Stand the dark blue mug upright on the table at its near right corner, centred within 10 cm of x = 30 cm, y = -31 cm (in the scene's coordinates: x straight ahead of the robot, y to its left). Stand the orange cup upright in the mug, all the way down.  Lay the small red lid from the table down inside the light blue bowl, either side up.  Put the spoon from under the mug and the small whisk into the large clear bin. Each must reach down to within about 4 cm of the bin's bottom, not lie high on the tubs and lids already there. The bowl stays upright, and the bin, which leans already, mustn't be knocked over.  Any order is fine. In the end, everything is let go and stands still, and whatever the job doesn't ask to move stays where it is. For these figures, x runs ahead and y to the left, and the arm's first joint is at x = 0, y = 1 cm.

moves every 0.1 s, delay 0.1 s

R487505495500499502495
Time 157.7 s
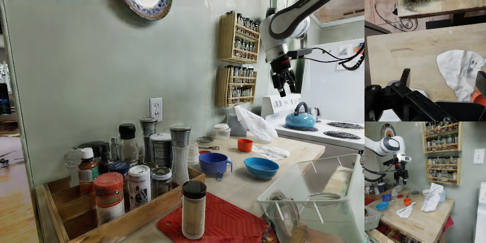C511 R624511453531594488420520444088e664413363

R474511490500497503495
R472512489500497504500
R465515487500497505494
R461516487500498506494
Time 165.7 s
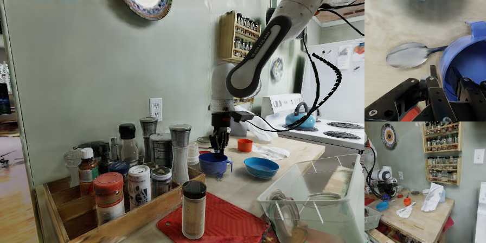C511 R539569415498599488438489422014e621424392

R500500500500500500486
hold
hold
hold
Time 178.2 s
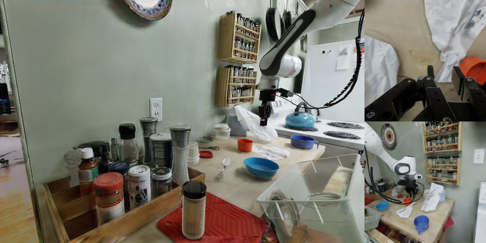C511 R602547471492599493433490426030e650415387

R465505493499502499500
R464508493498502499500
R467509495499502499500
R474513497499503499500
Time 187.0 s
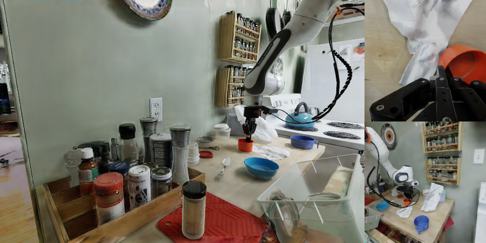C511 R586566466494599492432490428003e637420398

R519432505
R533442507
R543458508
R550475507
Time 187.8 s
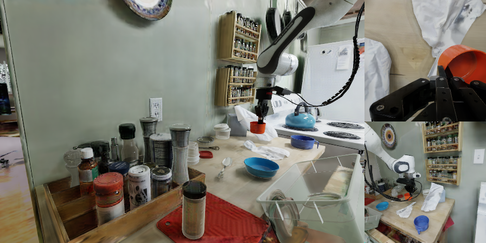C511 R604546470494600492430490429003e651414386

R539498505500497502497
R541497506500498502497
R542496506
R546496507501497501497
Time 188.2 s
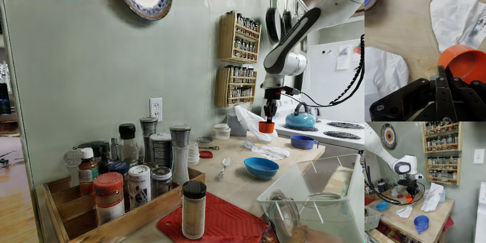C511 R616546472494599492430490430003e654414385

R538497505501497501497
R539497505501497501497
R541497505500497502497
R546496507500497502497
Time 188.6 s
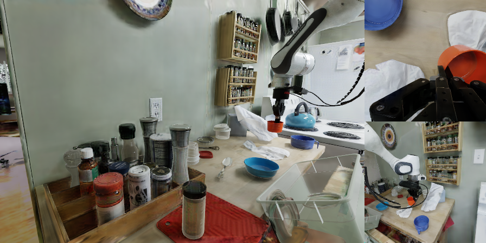C511 R628545475494599492430490429003e657414384

R538497506
R539496506
R540496507
R545496508
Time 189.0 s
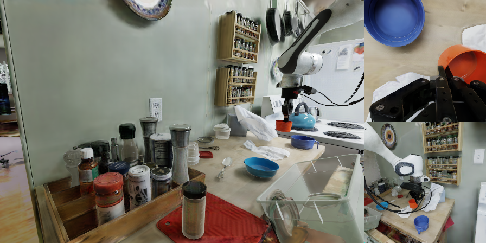C511 R641545477493599492430489429003e659414383

R538496508
R540496509
R540496510
R541497511
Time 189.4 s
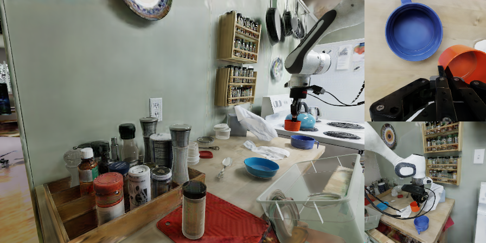C511 R651544478493599492430489429003e661414383

R539498511
R532504511
R525510510
R519514509
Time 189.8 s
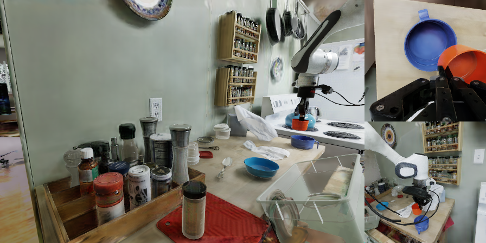C511 R661544479492599492430489429003e662414384

R515515510
R513513511
R512512513
R512511514
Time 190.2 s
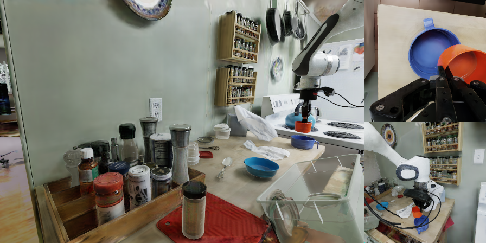C511 R664547478493599490431488429003e661414387

R511511514503499501497
R511511514503499501497
R509509513503499501497
R507507512503499501497
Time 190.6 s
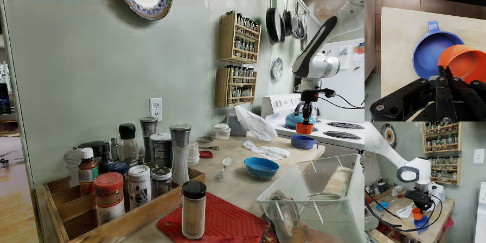C511 R666549479494599490431488429003e661415388

R505505512503499502497
R504504512503499502497
R505503512503499502497
R505503512503499501497
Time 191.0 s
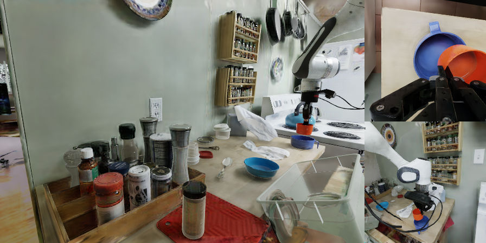C511 R666549480493599491431488428003e660415389

R505503509
R503503506
R501502503
hold
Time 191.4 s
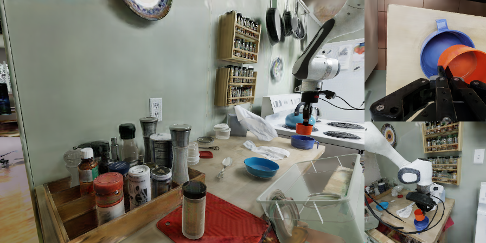C511 R667550482493599492432489428003e660415391

hold
hold
hold
hold
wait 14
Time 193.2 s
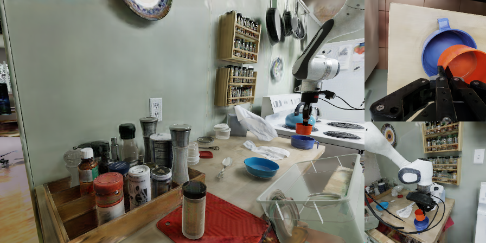C511 R667550482493599493432490428003e660415391

R499511498
R499522498
R499530499
R500534501
R500533503
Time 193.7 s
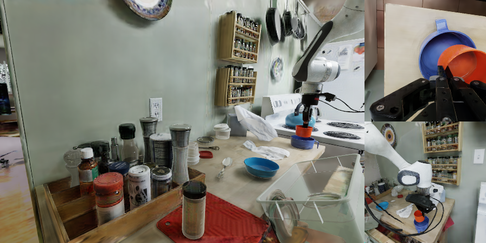C511 R666556480492599492431489428003e659416394

R501526504
R501522505
R501519505
R501517505
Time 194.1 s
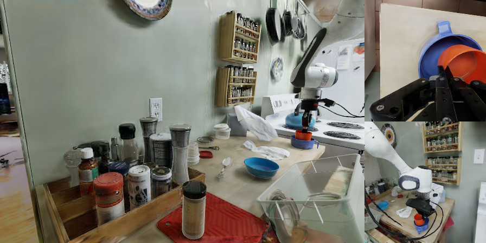C511 R666561480492599492431489428003e657417398

R501517504
R501517504
R501517504
R502517504
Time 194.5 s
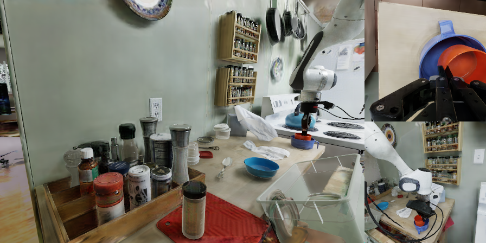C511 R666564480492599492431489428003e656418400

R502514504500499499514
R502511504500499499508
R502508504500499500508
R502506505
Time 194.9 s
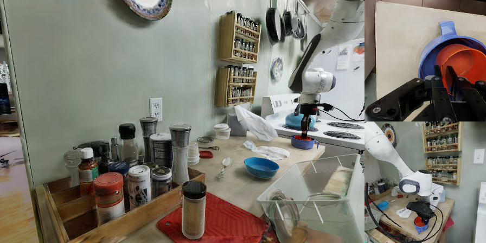C511 R666566480492599492431488428011e655419402

R503506505
R503506505
R503505504
R502503504
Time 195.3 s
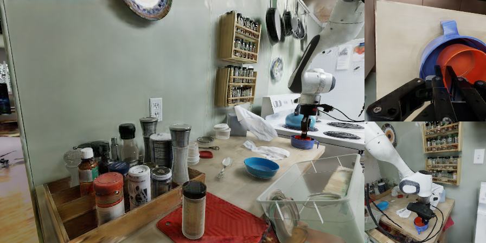C511 R666567480492599492432489428012e655419403

R501501503
hold
hold
R500498499
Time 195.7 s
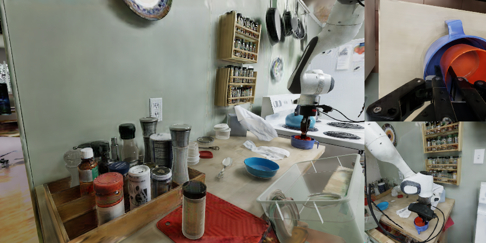C511 R666567482492599492432489428012e654420404

R500498498
R500498498
R499498498
R499498498
R499498498
R499498498
R499498498
R499498498
R499499498
R499499498
R499499498
R499500498
R499500497
R500500498
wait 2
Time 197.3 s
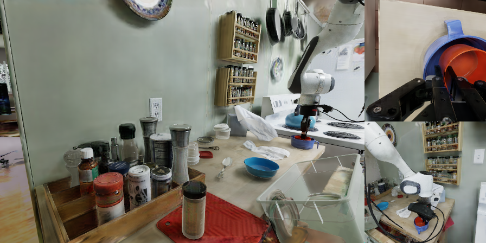C511 R666567481492599492432489428012e655419403

hold
R501484501
R503468502
R495450502501496499500
R488438501502493499500
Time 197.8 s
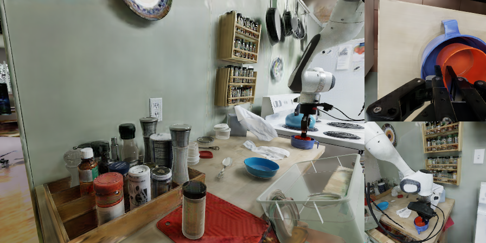C511 R666560481492599491435488425012e657417397

R473450496502493499508
R462468491502493499508
R454487487501494498507
R465499488500496498500
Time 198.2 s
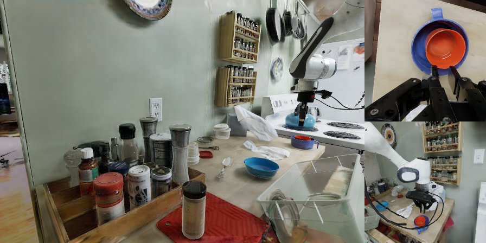C511 R657548480492599493441490420020e660414388

R466505488500496497506
R466505489501496497506
R460505489502495497505
R468503493503497498500
